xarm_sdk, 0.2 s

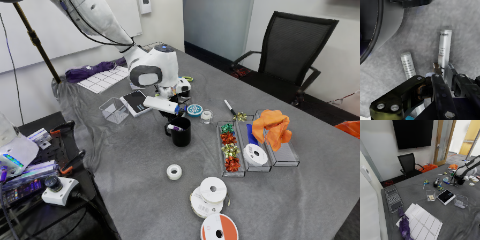R 580 -158 15, 0 1 -100, -46 89 1, 13. Camera 265 -714 605, 40 62 -67, 81 -59 -6
arm.set_servo_cartesian([579.8, -157.6, 15.0, 179.5, 0.0, -152.6])
arm.set_gripper_position(127)

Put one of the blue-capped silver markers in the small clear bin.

arm.set_servo_cartesian([578.2, -155.8, 29.1, 179.7, -0.5, -152.7])
arm.set_gripper_position(2)
